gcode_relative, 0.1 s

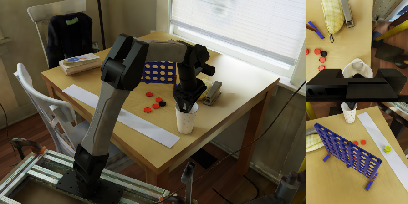R 394 -175 105, 27 -12 -96, -40 -92 0, 28. Camera -405 -364 726, 75 30 -59, 37 -93 0

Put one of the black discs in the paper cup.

G91 G1 X-0.3 Y0.2 Z-5.3 A0.0 B0.0 C0.0 S12.0
